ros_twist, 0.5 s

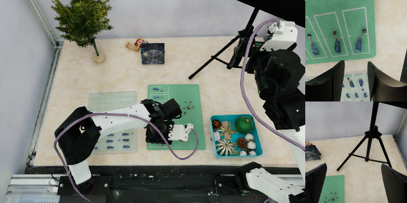R 315 -265 424, 99 -7 -11, -8 -100 -4, 86. L 179 29 58, -1 -19 -98, -99 15 -2, 39. Camera -155 16 959, 49 2 -87, 0 -100 -2

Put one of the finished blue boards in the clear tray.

right_twist: {linear: {x: 0.000, y: 0.000, z: 0.000}, angular: {x: 0.00, y: 0.00, z: 0.00}}
right_gripper: {position: 0.086}
left_twist: {linear: {x: 0.000, y: 0.000, z: -0.007}, angular: {x: 0.00, y: 0.01, z: 0.01}}
left_gripper: {position: 0.038}
